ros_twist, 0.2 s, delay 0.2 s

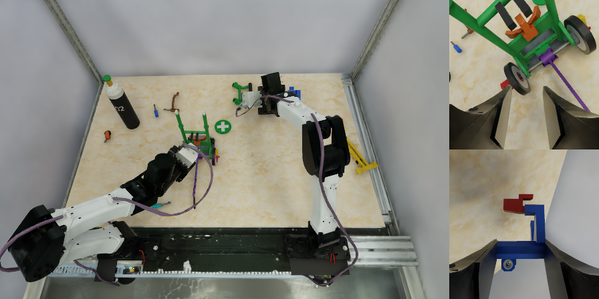R 548 -222 99, 68 -4 -73, 73 3 68, 54. L 279 135 112, 84 -33 -43, -50 -77 -40, 39. Camera -158 -46 946, 49 4 -87, 1 -100 -4

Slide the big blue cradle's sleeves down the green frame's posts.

right_twist: {linear: {x: -0.001, y: 0.001, z: 0.003}, angular: {x: 0.00, y: 0.00, z: 0.00}}
right_gripper: {position: 0.041}
left_twist: {linear: {x: 0.000, y: 0.000, z: 0.000}, angular: {x: 0.00, y: 0.00, z: 0.00}}
left_gripper: {position: 0.039}
